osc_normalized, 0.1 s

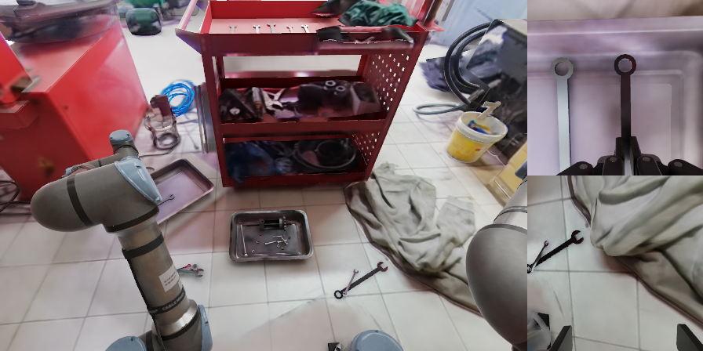R 223 -717 271, 0 38 -93, 0 -93 -38, 88. L 655 491 46, -5 5 -100, 76 66 0, 9. Camera -106 -15 959, 69 -3 -73, -3 -100 1

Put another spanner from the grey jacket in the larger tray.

[0.000, 0.000, 0.000, 0.000, 0.000, 0.000, -1.00, 0.000, 0.001, -0.020, 0.000, 0.000, 0.000, 0.99]
